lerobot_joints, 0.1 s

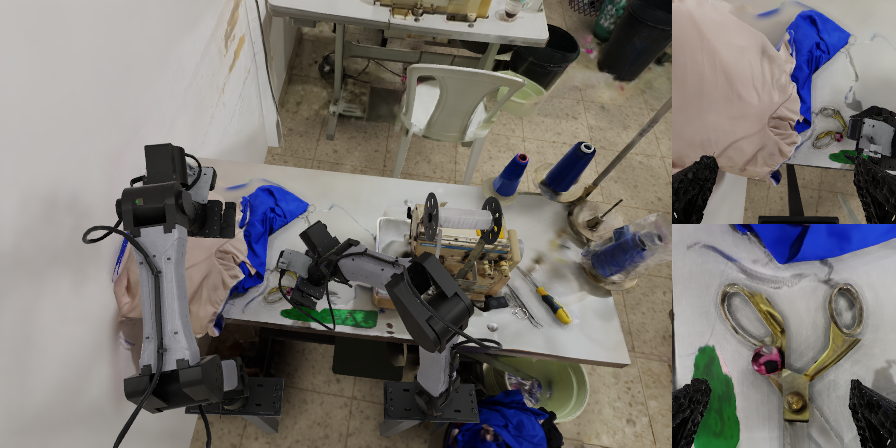R joints 42 106 62 -23 -21 -31, 258 93 35, 3 50 -86, 97 -21 -8, 94. L joints 12 77 98 -85 6 10, 271 263 309, 44 -1 -90, 0 -100 1, 94. Camera -138 17 988, 52 -1 -85, 2 -100 3
{"right_j1.pos": 42.1, "right_j2.pos": 106.5, "right_j3.pos": 62.0, "right_j4.pos": -22.8, "right_j5.pos": -20.8, "right_j6.pos": -30.7, "right_grip.pos": 100, "left_j1.pos": 11.8, "left_j2.pos": 77.0, "left_j3.pos": 98.3, "left_j4.pos": -85.0, "left_j5.pos": 5.7, "left_j6.pos": 10.0, "left_grip.pos": 100}

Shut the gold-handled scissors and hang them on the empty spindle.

{"right_j1.pos": 42.8, "right_j2.pos": 104.0, "right_j3.pos": 61.5, "right_j4.pos": -18.4, "right_j5.pos": -19.0, "right_j6.pos": -29.0, "right_grip.pos": 100, "left_j1.pos": 11.8, "left_j2.pos": 77.0, "left_j3.pos": 98.3, "left_j4.pos": -85.0, "left_j5.pos": 5.7, "left_j6.pos": 10.0, "left_grip.pos": 100}
